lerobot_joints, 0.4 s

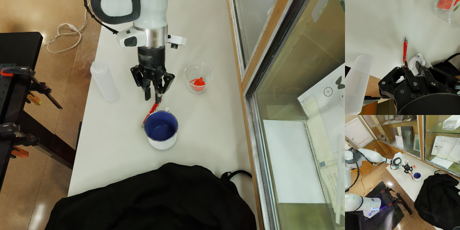R joints 49 59 -45 -106 17 140 124, 600 -20 78, -6 -47 -88, 85 -49 20, 33. Camera 643 -399 697, 2 45 -89, 100 -6 -1
{"j1.pos": 49.3, "j2.pos": 59.4, "j3.pos": -44.6, "j4.pos": -105.7, "j5.pos": 17.3, "j6.pos": 140.4, "j7.pos": 124.0, "grip.pos": 37}

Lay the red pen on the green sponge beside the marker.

{"j1.pos": 47.7, "j2.pos": 59.0, "j3.pos": -43.4, "j4.pos": -105.9, "j5.pos": 16.8, "j6.pos": 140.1, "j7.pos": 123.1, "grip.pos": 37}
